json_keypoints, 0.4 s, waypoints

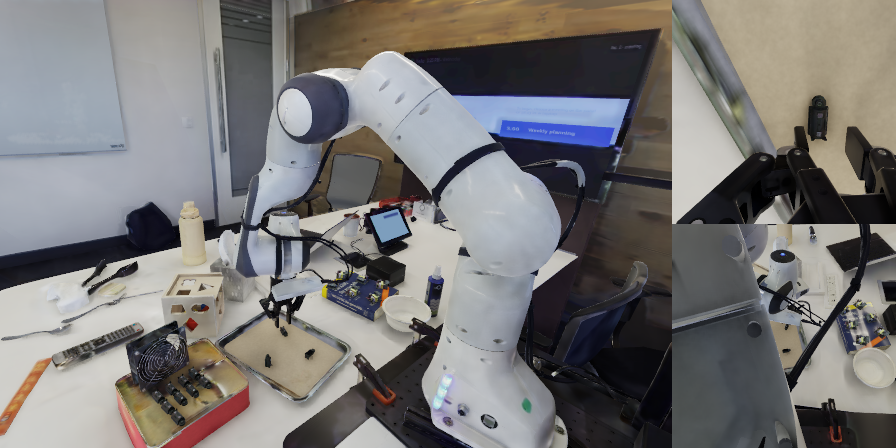R 535 0 44, 0 0 -100, 25 97 0, 33. Camera -131 487 664, 65 -68 -35, -70 -71 6
{"arm": {"points": [534.7, 0.0, 163.5, 528.2, -26.0, 43.6, 541.4, 25.7, 43.5]}}

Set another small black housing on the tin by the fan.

{"arm": {"points": [535.4, -1.2, 165.7, 528.7, -26.8, 45.6, 542.0, 25.7, 45.9]}}
